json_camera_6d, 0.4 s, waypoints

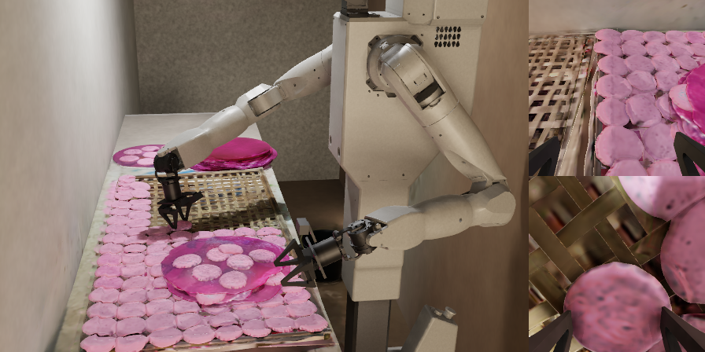R -284 156 2117, 18 95 26, -44 31 -84, 67. L 43 228 1504, -91 40 0, -15 -34 93, 89. Camera 909, 0 -94 -34
{"right": {"position": [-0.284, 0.156, 2.117], "rotation": [0.879, -0.040, -0.476, -0.442, 0.312, -0.841], "gripper": 0.067}, "left": {"position": [0.043, 0.228, 1.504], "rotation": [-0.377, -0.850, -0.369, -0.147, -0.338, 0.929], "gripper": 0.089}}

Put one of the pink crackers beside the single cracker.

{"right": {"position": [-0.284, 0.156, 2.117], "rotation": [0.879, -0.040, -0.476, -0.442, 0.312, -0.841], "gripper": 0.082}, "left": {"position": [0.043, 0.228, 1.503], "rotation": [-0.377, -0.849, -0.369, -0.147, -0.338, 0.929], "gripper": 0.089}}
